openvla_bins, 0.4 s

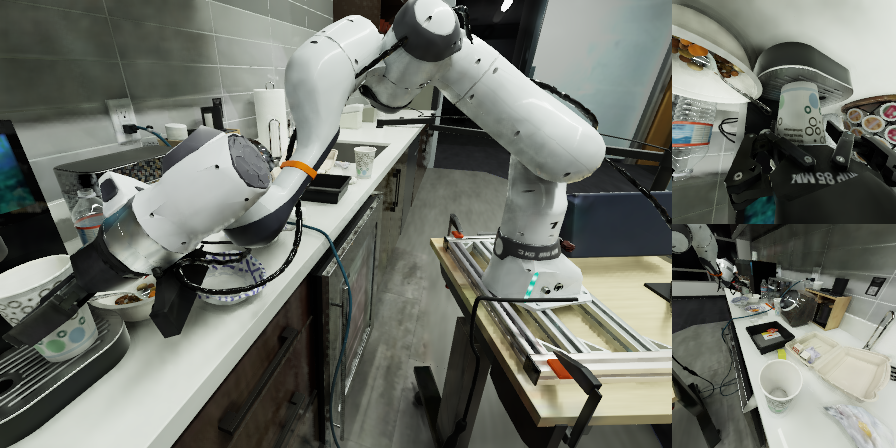R -378 115 398, -83 54 15, 12 43 -89, 88. Camera 377, 0 -90 -43

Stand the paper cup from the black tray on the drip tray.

147 127 130 128 128 128 254
